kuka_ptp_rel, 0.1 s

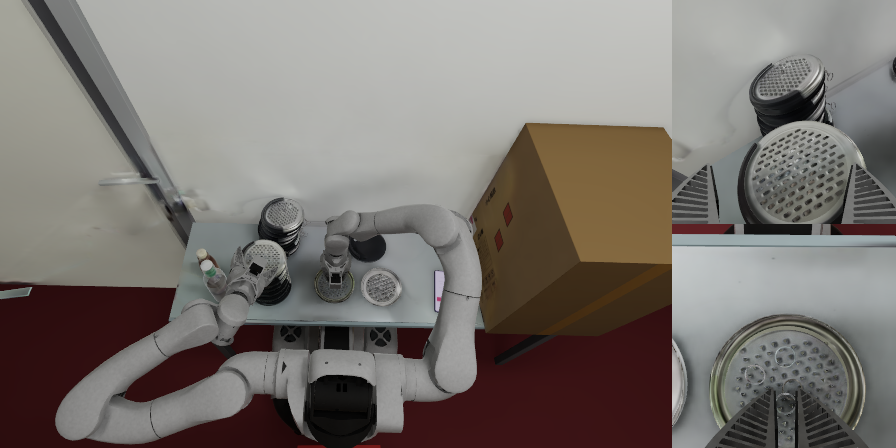R joints 36 -9 -134 -104 15 14 48, 396 17 29, 1 -1 -100, -3 100 -1, 17. L joints 160 68 -94 -167 -124 54 56, 368 264 221, 78 1 -62, -30 -87 -38, 119. Camera -152 25 1295, 53 0 -85, 4 -100 3

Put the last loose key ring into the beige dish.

R: PTP_REL {A1 0.05, A2 -0.11, A3 0.01, A4 0.03, A5 0.01, A6 0.24, A7 0.01}
R: GRIP(32.0)
